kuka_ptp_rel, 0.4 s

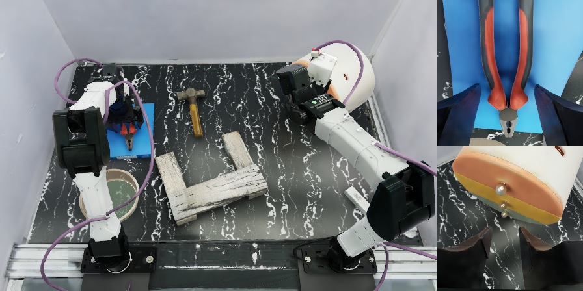R joints 27 89 75 -29 47 34, 408 -219 234, 78 -43 -45, -48 -88 1, 39. L joints 5 122 92 -44 -3 -6, 435 344 33, 28 7 -96, 23 -97 0, 72. Camera -172 33 944, 50 0 -86, 1 -100 0

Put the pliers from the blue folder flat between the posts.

R: GRIP(40.0)
L: PTP_REL {A1 -0.07, A2 0.11, A3 0.20, A4 -0.23, A5 -0.32, A6 0.17}
L: GRIP(30.9)
